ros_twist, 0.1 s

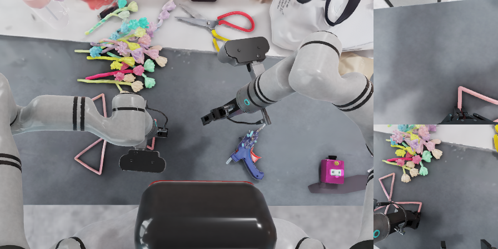R 257 -71 137, -11 35 -93, 29 -88 -37, 63. L 229 97 11, 0 -3 -100, 9 100 -3, 4. Camera 143 3 854, 13 0 -99, 0 -100 0

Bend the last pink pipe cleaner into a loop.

right_twist: {linear: {x: 0.000, y: 0.000, z: 0.000}, angular: {x: 0.00, y: 0.00, z: 0.00}}
right_gripper: {position: 0.064}
left_twist: {linear: {x: -0.004, y: 0.000, z: 0.005}, angular: {x: 0.03, y: 0.00, z: -0.01}}
left_gripper: {position: 0.000}
